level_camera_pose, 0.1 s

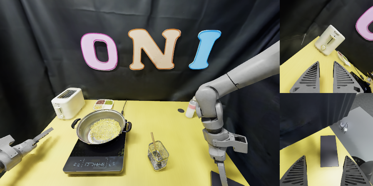R 416 562 274, 40 89 -21, -49 1 -87, 119. L -548 587 485, 11 25 96, 75 -66 9, 45. Base. Camera 654, 2 50 86, 100 -4 0
R604641318540589479451501413119 L363647371511525596575434509045 B500500500

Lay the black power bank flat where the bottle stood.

R605641314544587478455500411120 L363647371510525596575434509045
